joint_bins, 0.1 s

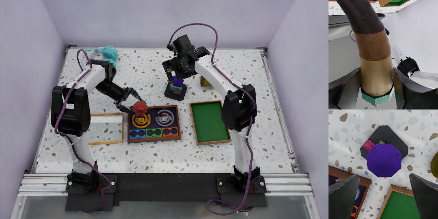R joints 29 126 117 -52 1 2, 451 -58 126, 43 22 -88, 44 -90 -1, 85. L joints -8 112 85 -81 55 -42, 267 111 174, -30 -79 -54, 76 -54 36, 49. Camera -170 24 964, 48 -1 -88, 0 -100 1

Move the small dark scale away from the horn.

128 130 127 131 128 128 252 128 128 128 128 128 128 20
